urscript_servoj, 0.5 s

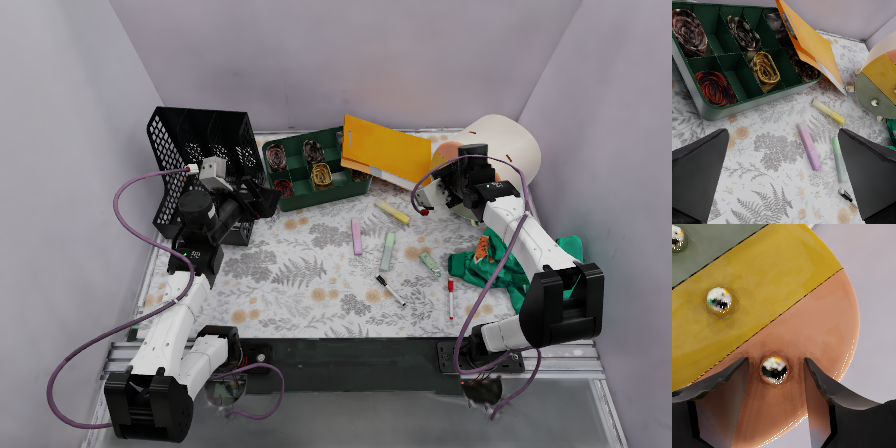R joints 10 82 63 -25 7 -112, 420 -286 212, 74 -1 -67, 59 49 64, 45. L joints -4 51 39 0 20 -27, 320 211 258, 90 -39 -18, -26 -83 49, 90. Camera -185 24 955, 52 2 -86, 0 -100 -2
servoj([0.1746, 1.4234, 1.1037, -0.4317, 0.1301, -1.9495]) # right
rq_move(128) # right
servoj([-0.0721, 0.8988, 0.6872, 0.0087, 0.3454, -0.4640]) # left
rq_move(0) # left

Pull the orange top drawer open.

servoj([0.1836, 1.4175, 1.0954, -0.4314, 0.1408, -1.9397]) # right
rq_move(220) # right
